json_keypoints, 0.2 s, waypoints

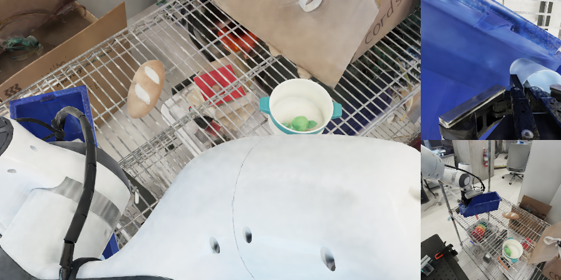R 615 374 87, -12 -1 -99, -99 -11 12, 5. Camera 337 332 855, 38 -28 -88, -60 -80 0
{"arm": {"points": [629.8, 375.3, 206.4, 627.0, 375.1, 85.8, 602.9, 372.3, 88.8]}}

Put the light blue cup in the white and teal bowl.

{"arm": {"points": [628.7, 374.7, 249.2, 623.9, 374.2, 128.9, 603.8, 371.9, 131.5]}}
